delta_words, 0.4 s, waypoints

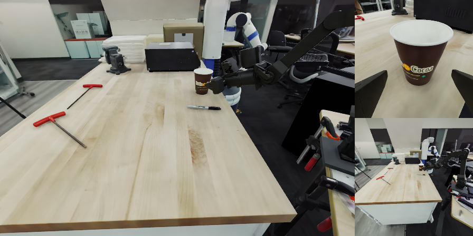R 157 267 678, -66 36 66, 71 0 71, 86. Camera 334, -1 56 83, 100 1 0

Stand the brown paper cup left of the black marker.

R left 36 down 15 away 40 tipaway 0
